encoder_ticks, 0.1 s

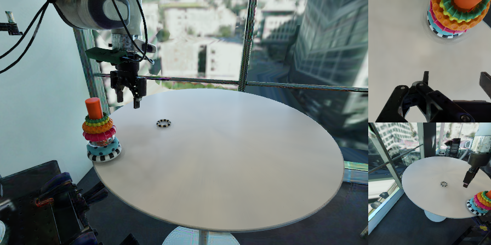R joints 8 3 11 -134 1 129 1, 445 156 140, -15 -3 -99, -30 95 2, 77. Camera 213 -453 415, 54 69 -48, 79 -61 0
2135,2083,2173,525,2065,3516,2059,77

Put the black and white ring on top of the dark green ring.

2139,2222,2163,656,2028,3518,2093,76
